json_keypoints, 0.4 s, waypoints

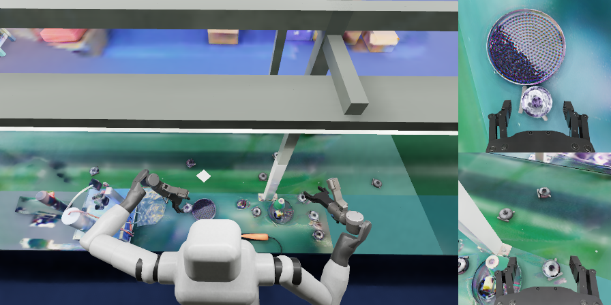R 369 -436 218, 76 32 -57, 37 -93 -3, 72. L 341 203 55, -17 -54 -82, -96 29 0, 71. Camera -88 -41 1282, 53 1 -85, 2 -100 0
{"right": {"points": [277.5, -474.8, 285.6, 351.7, -393.5, 219.1, 385.7, -479.4, 216.2]}, "left": {"points": [361.0, 268.6, 153.4, 297.5, 216.9, 54.4, 384.8, 190.1, 54.6]}}

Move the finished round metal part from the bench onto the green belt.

{"left": {"points": [361.4, 264.2, 129.2, 294.9, 213.5, 31.6, 382.0, 183.8, 31.0]}}
